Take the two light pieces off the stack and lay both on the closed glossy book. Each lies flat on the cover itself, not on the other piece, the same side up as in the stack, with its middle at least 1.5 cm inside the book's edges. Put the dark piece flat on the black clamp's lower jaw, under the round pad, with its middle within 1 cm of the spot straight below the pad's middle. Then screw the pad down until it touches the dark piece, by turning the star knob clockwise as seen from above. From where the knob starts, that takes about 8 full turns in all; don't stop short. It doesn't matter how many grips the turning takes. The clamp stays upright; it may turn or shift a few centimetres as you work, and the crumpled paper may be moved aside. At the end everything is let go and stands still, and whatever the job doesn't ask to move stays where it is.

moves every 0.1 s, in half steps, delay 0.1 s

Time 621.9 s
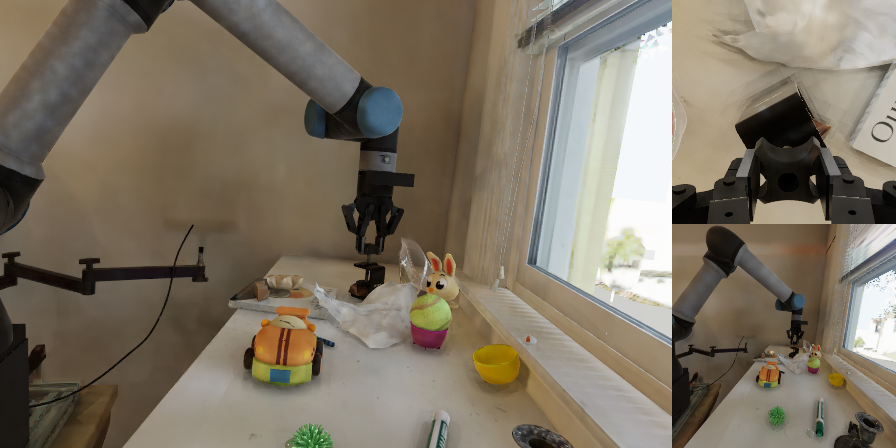C508 R520542463501600500401501488030

R498508498500628502490
R496508498500628502490
R496508498500630502490
R496508498500630502490
R496508498500630502490
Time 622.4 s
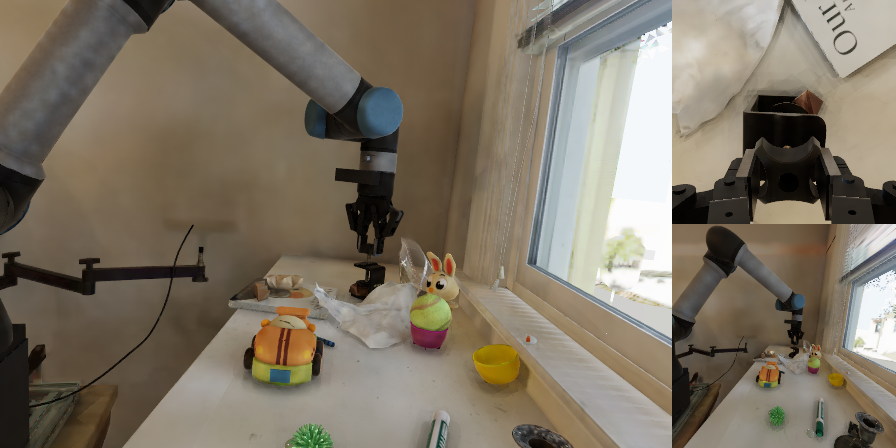C508 R520542463500600500440500580030

R496508498500630502490
R496508498500630502490
R496508498500630502490
R496508498500628502490
R496508498500630502490
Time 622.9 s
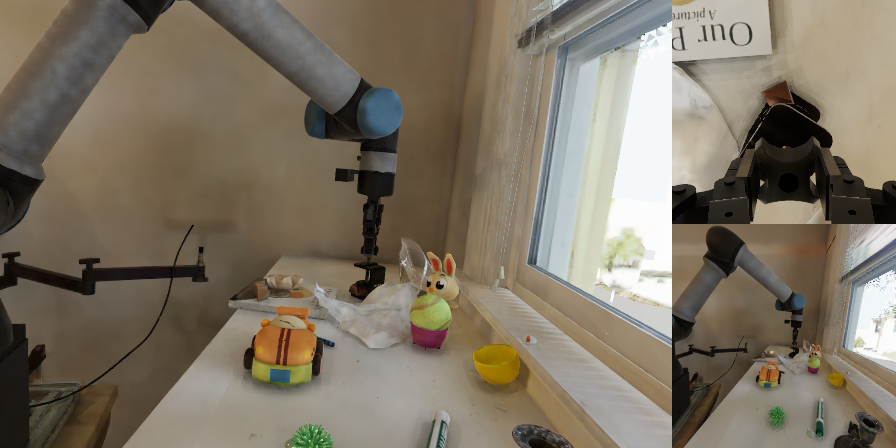C508 R520542464501600501539499592030

R496508498498628502490
R496508498498630502490
R496508498500630502490
R496508496500630502490
R496508498500630502490
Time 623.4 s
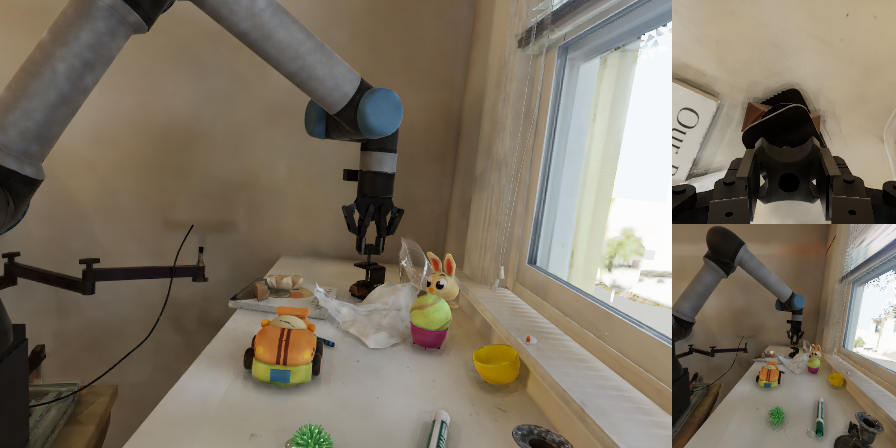C508 R520542464501600501599499513030

R496508498500628502490
R496508498500630502490
R496508498500628502490
R496508498500630502490
R496508498500630502490
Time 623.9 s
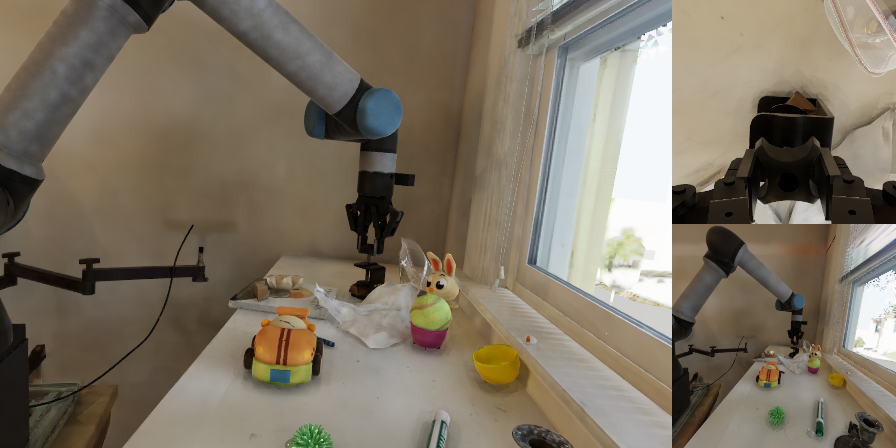C508 R520542464501600501561500421030

R496508498500630502490
R496508498500628502490
R496508498500628502490
R496508498500630502490
R496508498500630502490
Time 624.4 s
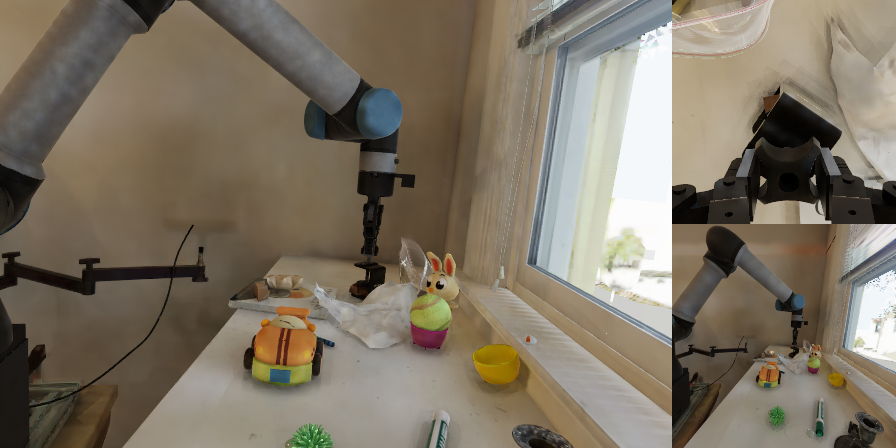C508 R520542463501600501462501407030

R496508498500630502490
R496508498500628502490
R496508498500630502490
R496508498500628502490
R496508498500630502490
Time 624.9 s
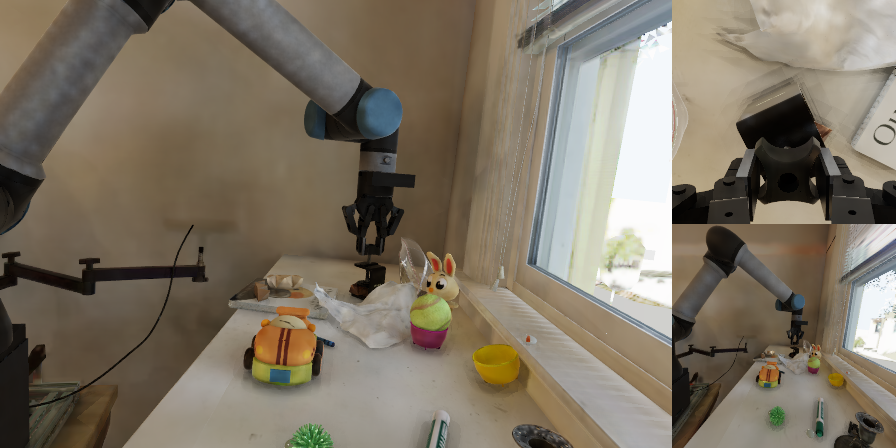C508 R520542463501600500401501486030

R496508498500630502490
R496508498500630502490
R496508498500628502490
R496508498500628502490
R496510498500630502490
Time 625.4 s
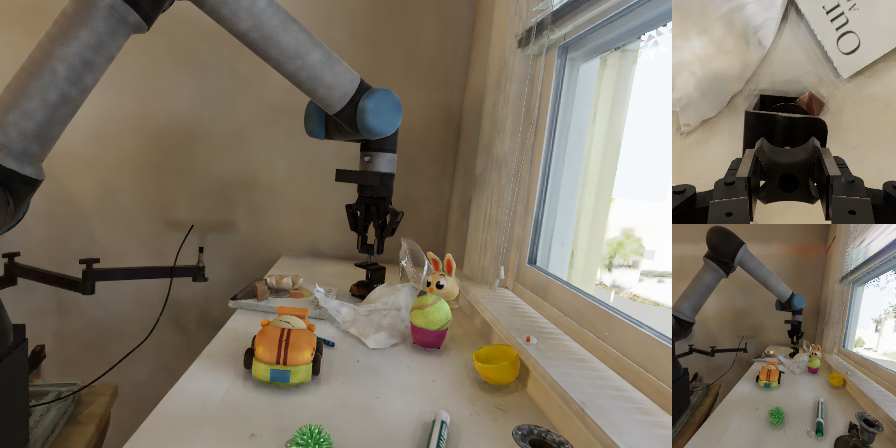C508 R520542463501600500438500578030

R496510498500630502490
R496508498500630502490
R496508498500628502490
R496508498500630502490
R496508498500630502490
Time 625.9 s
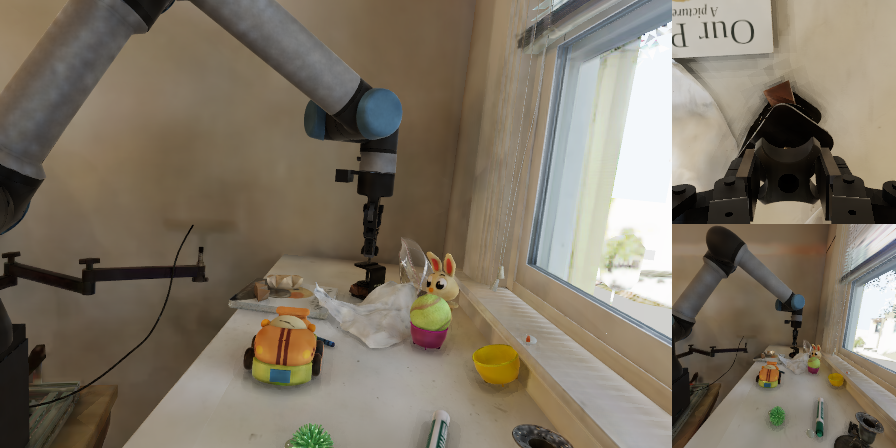C508 R520542464501600500537499593030

R496508498500630502490
R496508498500630502490
R496508498500628502490
R496510498500628502490
R496510498500628502490
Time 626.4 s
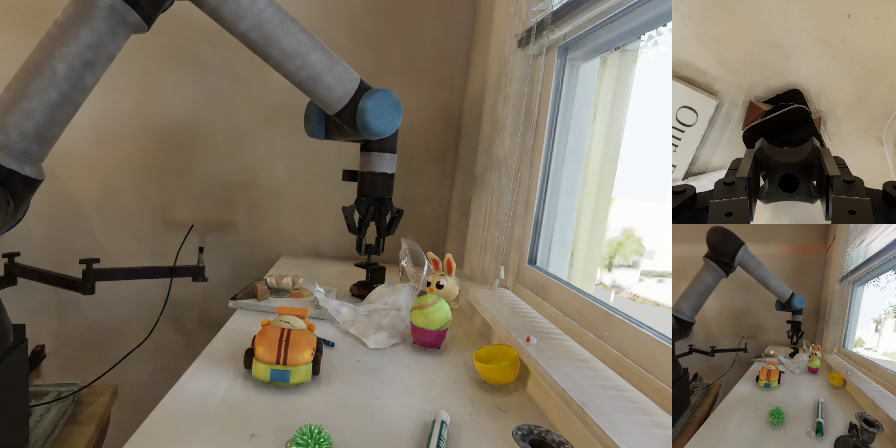C508 R520542464501600501599499515030

R496508498500630502490
R496508498500630502490
R496504498498582502526
R496500498498534502526
R496502498498498502526
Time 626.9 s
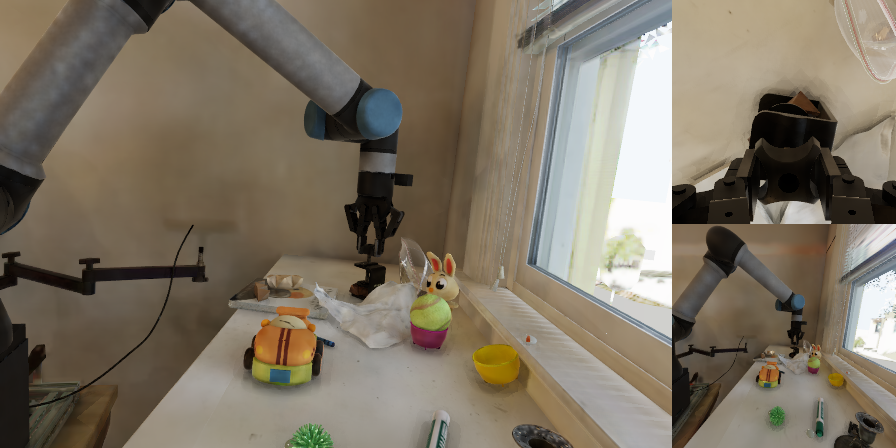C508 R520542463501600500581500441039

R496502498500500502518
R496502498500500502506
hold
hold
hold
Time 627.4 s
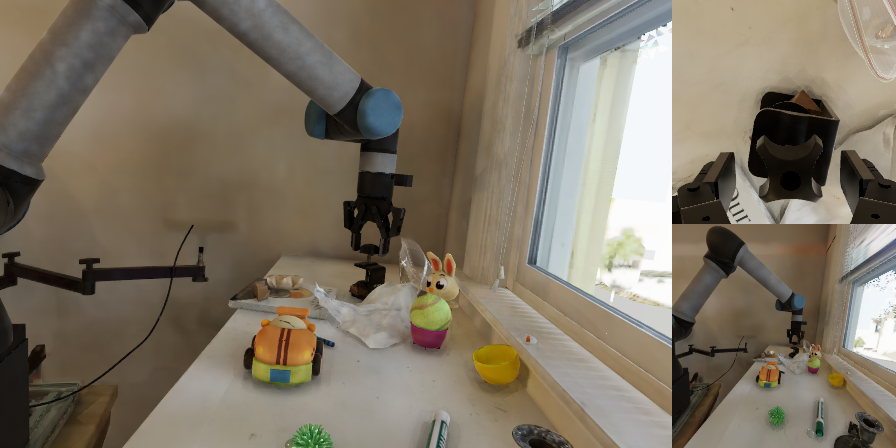C508 R519542463500600500581500442056

R498500500500454500500
R500500500500406500500
R500498500500372500500
R500498500500372500500
R500498500500374500500
R502498500500374500500
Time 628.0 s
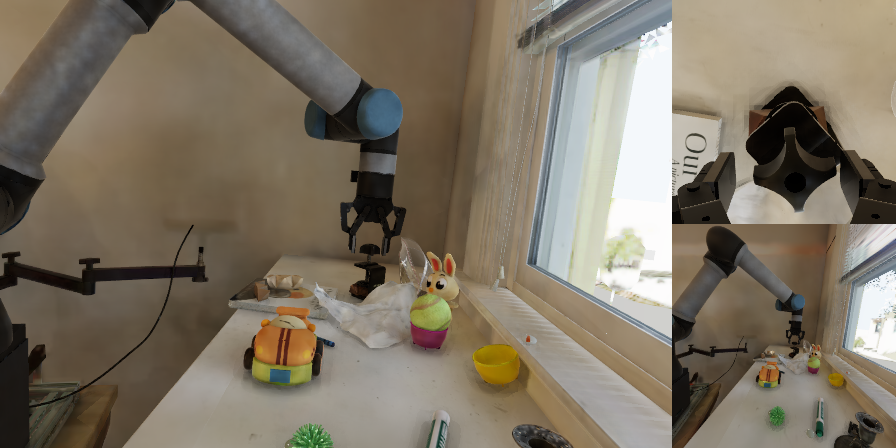C508 R519542463499600500597501526056

R502498500500374500500
R502498502500372500500
R502498502500372500500
R502498500500374500500
R500498500500374500500
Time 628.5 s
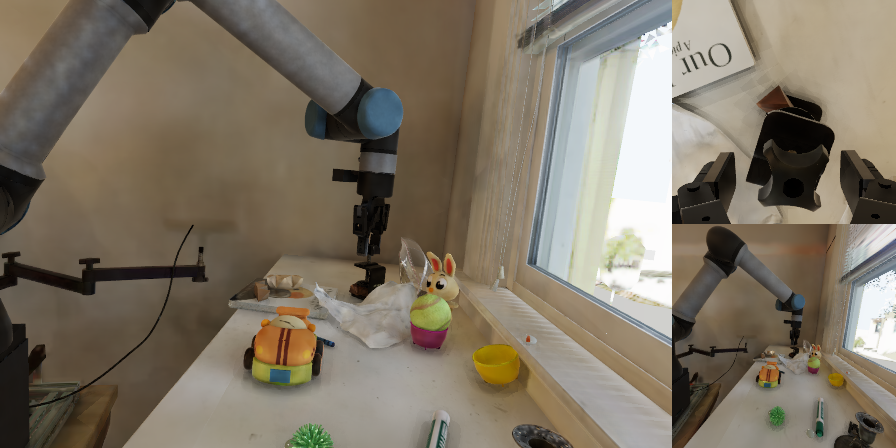C508 R519542463499600500528501596056

R500498500502374500500
R500498500502372500500
R502498500500374498500
R502496502500374498500
R502494502500374498500
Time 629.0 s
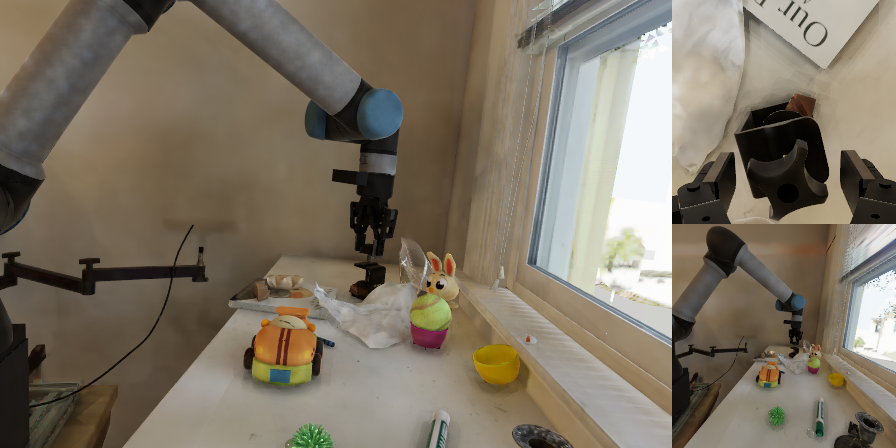C508 R519543463500600499433500574056

R502494502502372500500
R502496502502372500500
R502496502502374500500
R502496502500374498500
R502496502500374498500
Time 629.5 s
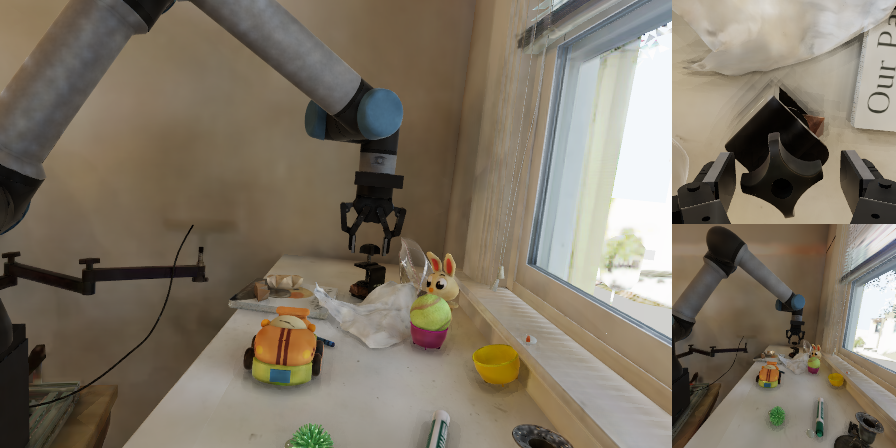C508 R519543463499600500402499482056

R502496502500372498500
R502496502502374500500
R502494502502374500500
R502494502500374500500
R502496500500372498500
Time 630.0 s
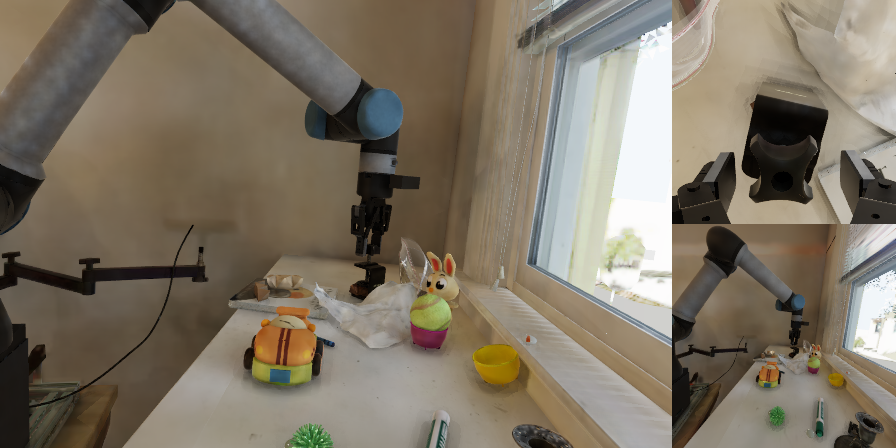C508 R519542463499600500465500406056

R502496502500372498500
R502496502502372500500
R502494502502374500500
R502494502502374500500
R502496502500374498500
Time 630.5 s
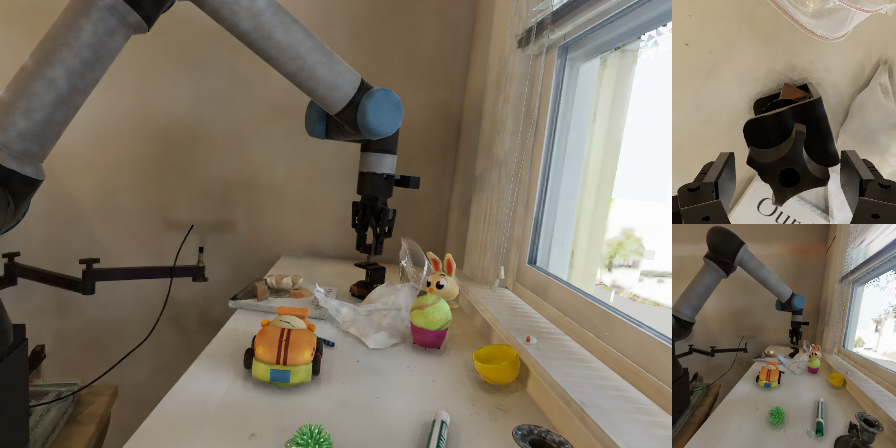C508 R519543463499600500562501421056

R502494502500374498500
R502494502500374498500
R502494502502374500500
R502494502502372500500
R502494502502372500500
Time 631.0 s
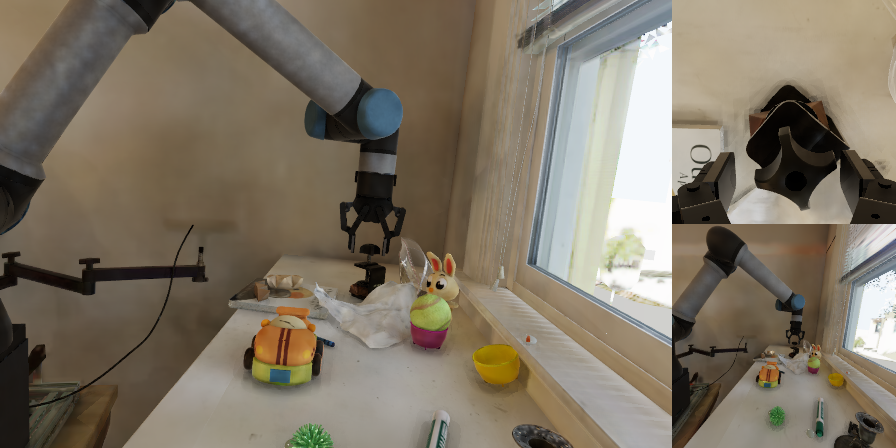C508 R519542463499600500599501512056

R502494502500372498500
R502494502500374498500
R502494502502374498500
R502494502502374500500
R504494502502374500500
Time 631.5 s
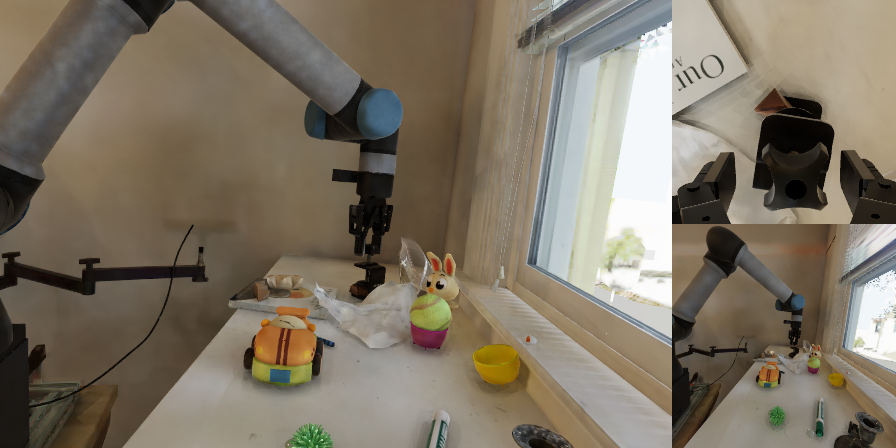C508 R519542463499600500541501591056

R504494502500374498500
R502496500500372498500
R502496500500372498500
R502494502502372500492
R502494502502374500492
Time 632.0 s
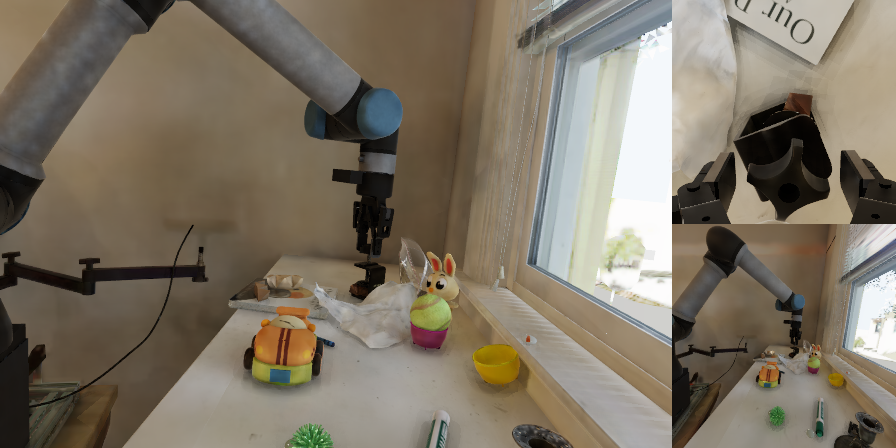C508 R519542463499600499444500583055

R502494502502420500493
R504494500500468498500
R504494500
R504494502
R502494502
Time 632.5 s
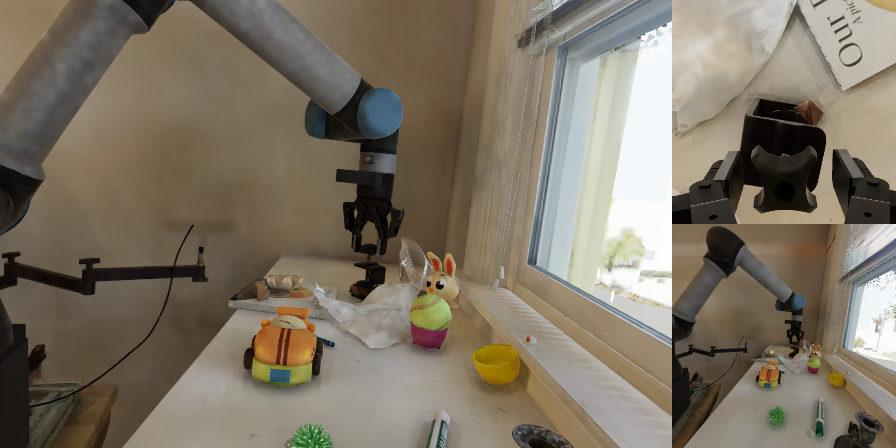C508 R519542463499600499419500558048

R502494502
R502496502
hold
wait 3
R500500500500500500460
R500500500500502500460
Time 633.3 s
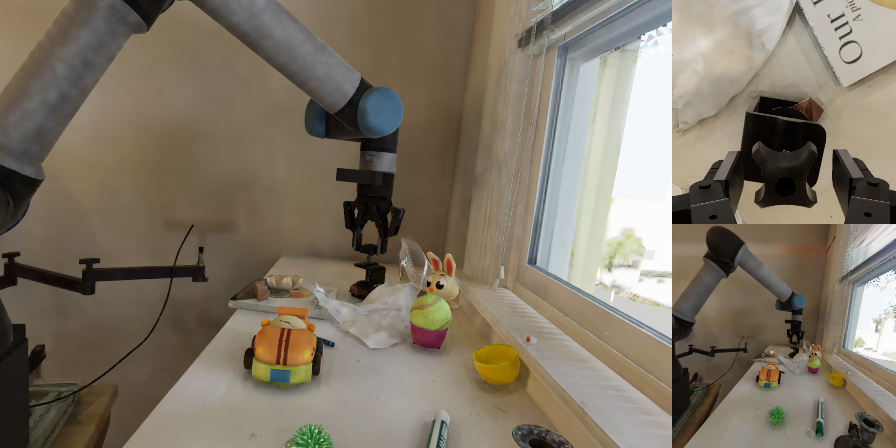C508 R519542463500600500419500559046

R500500500500502500460
R500500500500502500467
R500502500500512500467
R500504500500524500467
R500506500500526500490
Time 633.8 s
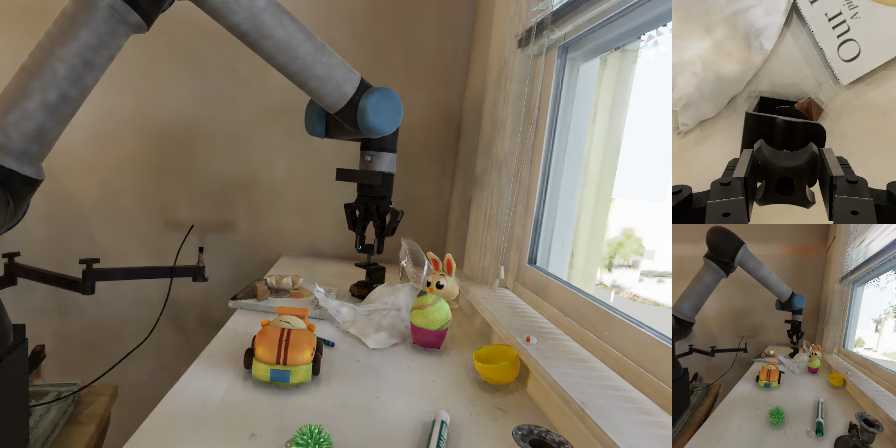C508 R519542463500600500424500564033

R500506500500562500490
R498508500500598500490
R498508498500628500490
R498508498500626502490
R498508498500626502490
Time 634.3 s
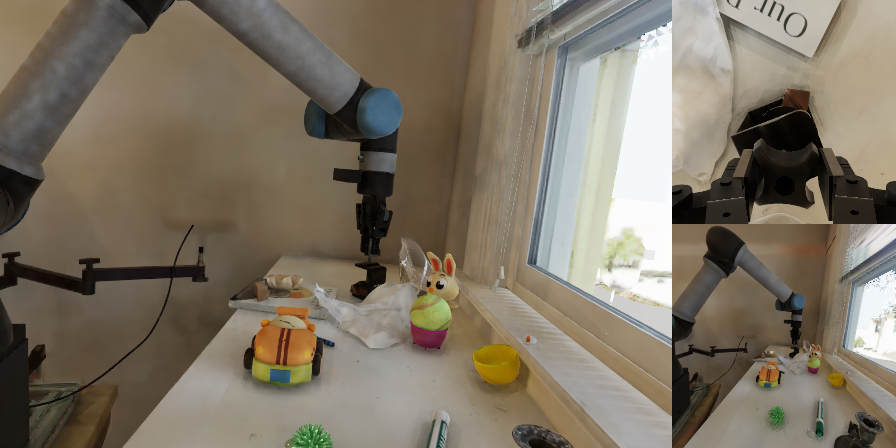C508 R520542464501600500487500599033

R498508498500626502490
R498508498500626502490
R496508496500626502490
R496508496500626502490
R498508496500626502490
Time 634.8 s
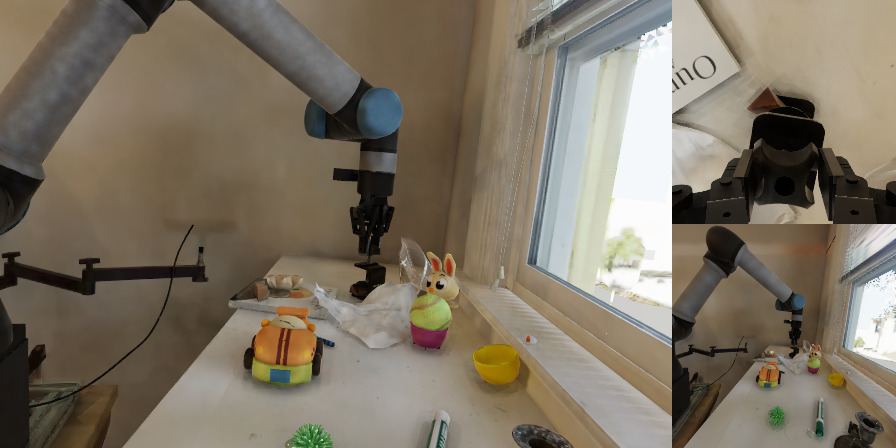C508 R520542464500600501577499564033

R498508498500626502490
R498508498500626502490
R498508498500626502490
R496508498500626502490
R496508498500626502490
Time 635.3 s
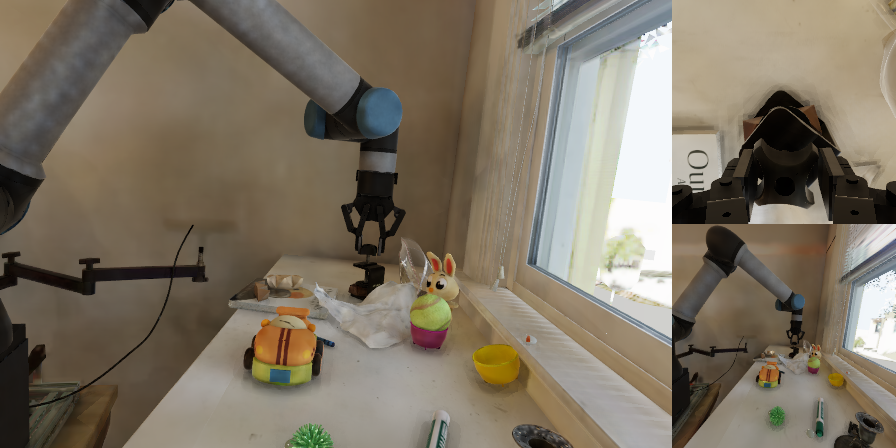C508 R520542464501600501595499469033

R496508498500626502490
R496508498500626502490
R496508498500626502490
R496508498500626502490
R496508498500626502490
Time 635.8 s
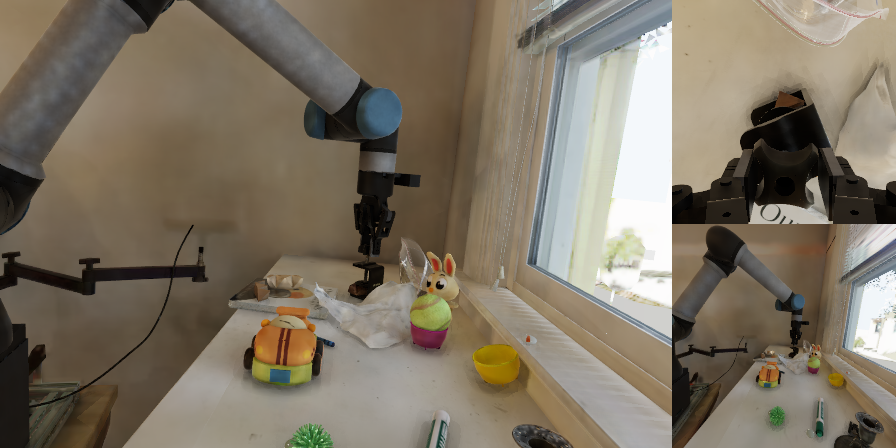C508 R520542463501600501523500403033

R496510498500626502490
R496510498500626502490
R496510498500626502490
R496510498500626502490
R496510498500626502490
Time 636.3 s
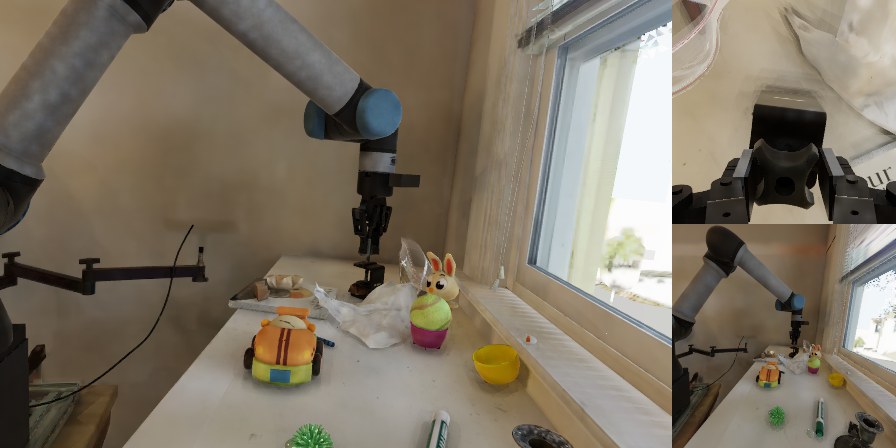C508 R520542463501600500429501429033

R496510498500626504490
R496510498500626504490
R496510498500626504490
R496510498498626502490
R496512498498626502490
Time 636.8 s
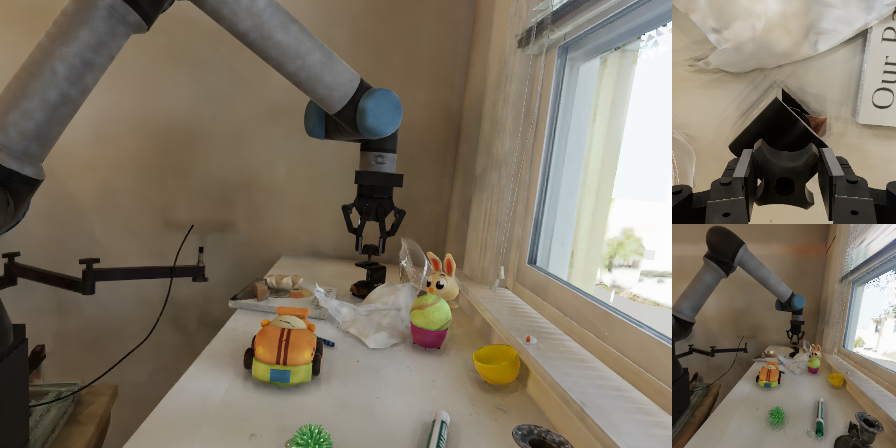C508 R520542463501600500403501523033

R496512496498624502490
R496512496500626502490
R496512496500626502490
R496512496500626502490
R496512496500626504490
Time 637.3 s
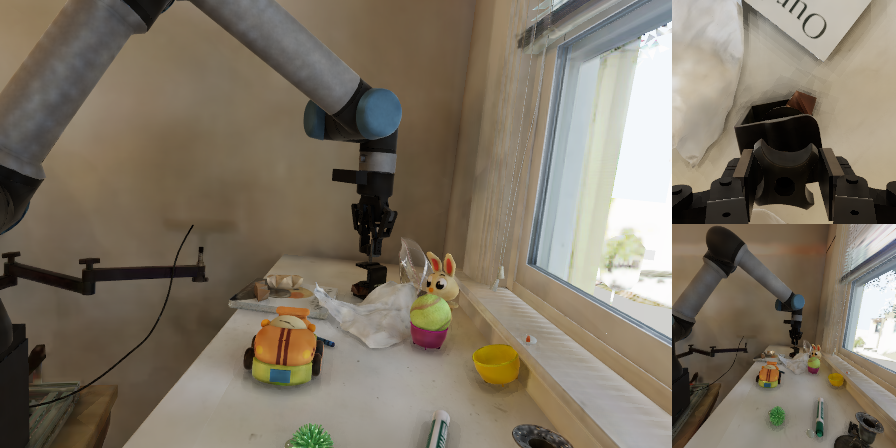C508 R520542464501600500468500595033

R496512496500626504490
R496512496500626504490
R496512496498626504490
R495512494498626504490
R495512494498626502490
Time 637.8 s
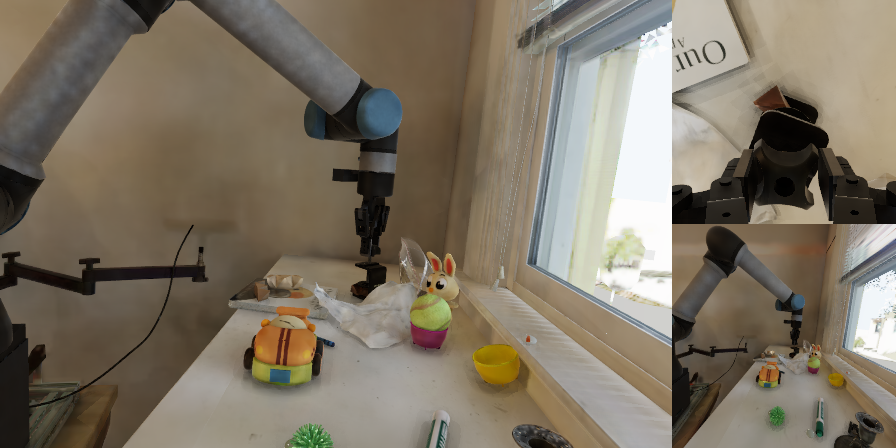C508 R520542464501600500563499577033

R496512496500626502490
R496512496500626502490
R494512497500626504490
R494512497500626504490
R492512497500626504490
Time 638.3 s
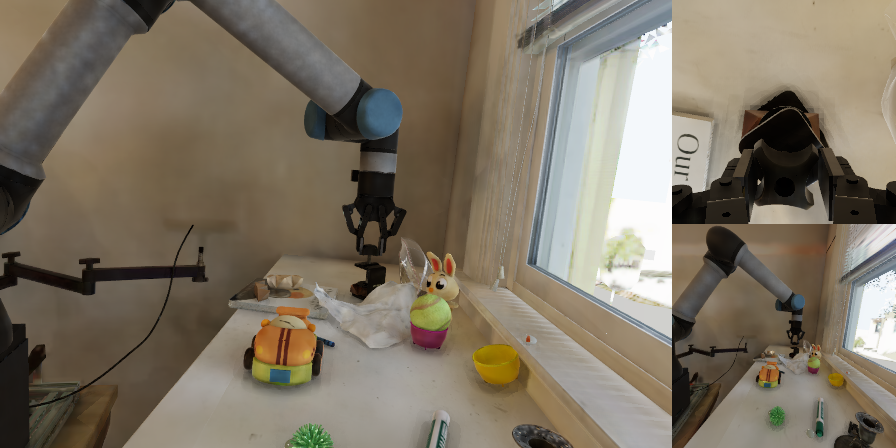C508 R520542464501600501599499487033

R494512497500626504490
R492512497498626504490
R492512497498626504490
R494506497498580504524
R494502497500534504524
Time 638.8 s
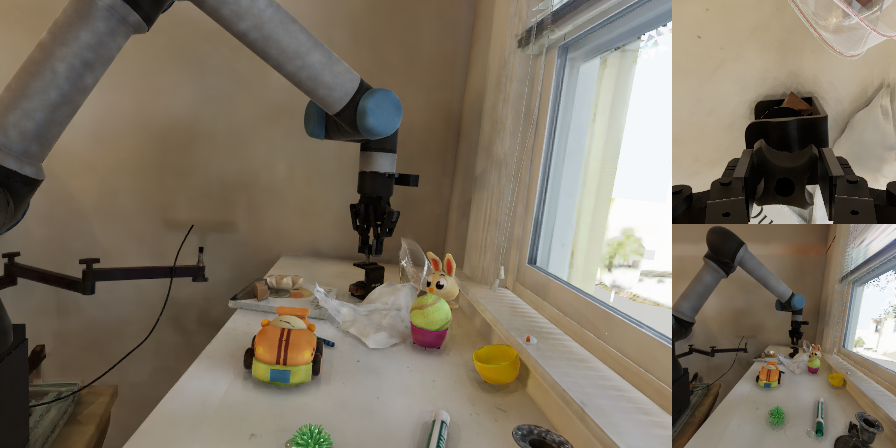C508 R520542463501600500546500411033

R494502499500500502524
R496504498500500502516
R496504498
R496504496
R496504496
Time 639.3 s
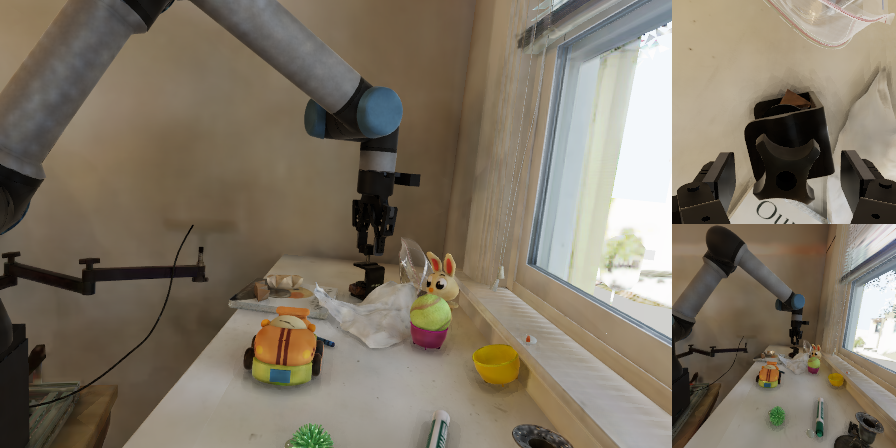C508 R520542463501600501546500411056

R498504498
hold
hold
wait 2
R498480498
R500458498
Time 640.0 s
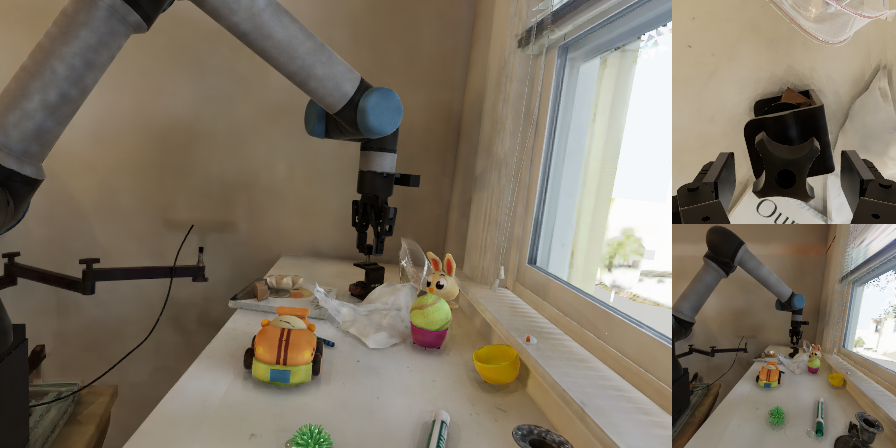C508 R519541463500600500546500411056

R500436500
R502428502
R502422502
R502422502
R500448502
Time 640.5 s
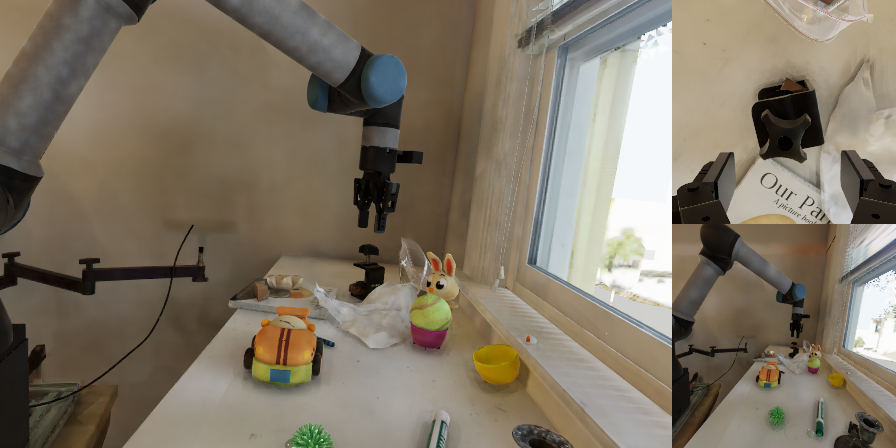C508 R519527463499600500546500411056

R500474500
R500492500
R500494502
R500494502
R500494502
R500496500
R500498500
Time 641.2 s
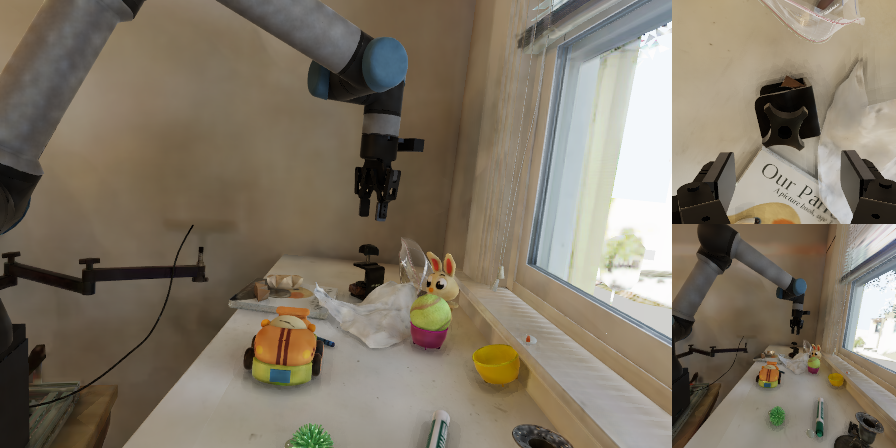C508 R519524463500600500546500411056

R502498502
hold
hold
hold
hold
hold
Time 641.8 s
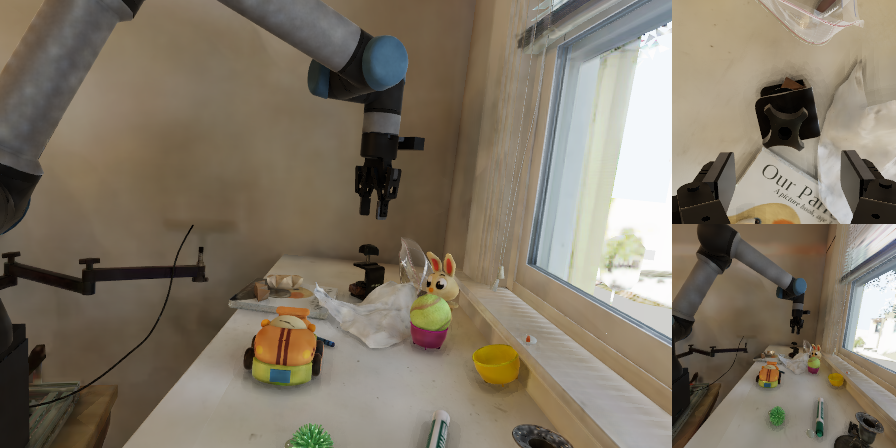C508 R520523463500600500546500411056

hold
hold
hold
hold
hold
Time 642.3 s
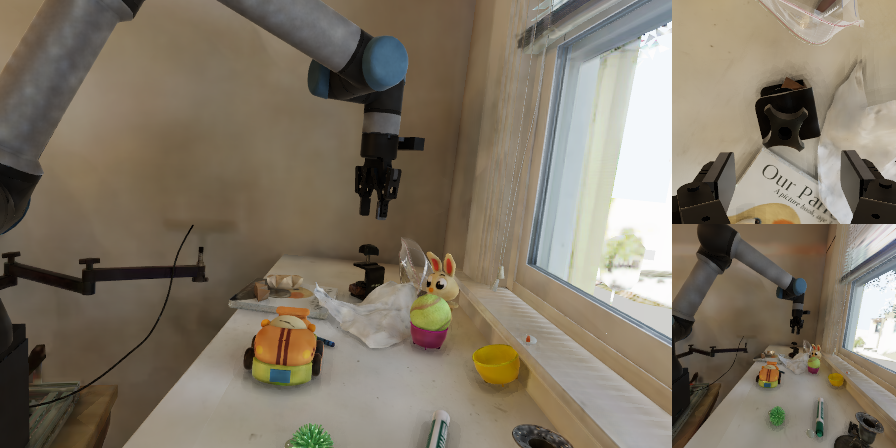C508 R520523463500600500546500411056

hold
hold
hold
hold
hold
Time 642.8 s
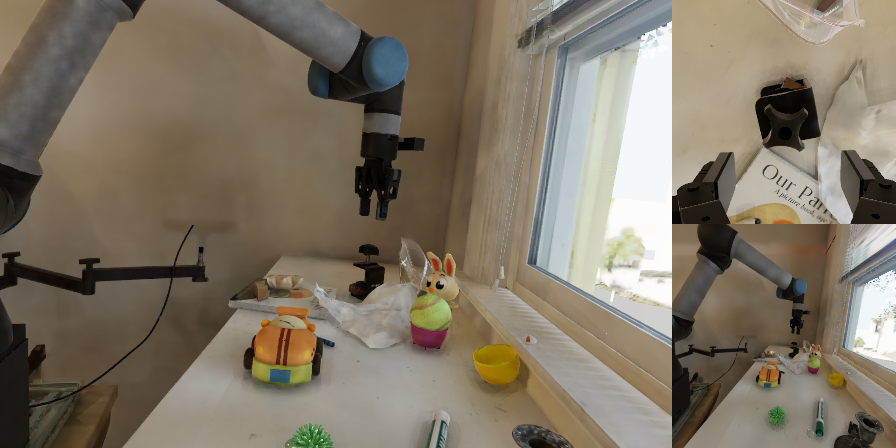C508 R520523463500600500546500411056

done
